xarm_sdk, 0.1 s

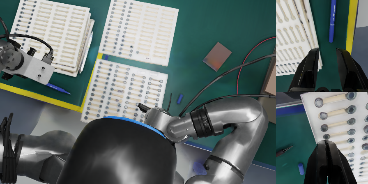R 140 -38 24, 6 -1 -100, 17 99 0, 0. L 165 338 107, 0 10 -100, -99 11 1, 24. Camera 100 5 688, 16 5 -99, 28 -96 0
right.set_servo_cartesian([139.8, -38.0, 24.3, 180.0, 3.4, 170.2])
right.set_gripper_position(0)
left.set_servo_cartesian([165.4, 337.5, 107.2, 179.6, 5.4, -96.5])
left.set_gripper_position(245)

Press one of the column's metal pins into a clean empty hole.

right.set_servo_cartesian([143.9, -38.7, 22.2, 179.9, 3.6, 170.3])
left.set_servo_cartesian([165.3, 337.6, 107.1, 179.6, 5.4, -96.6])
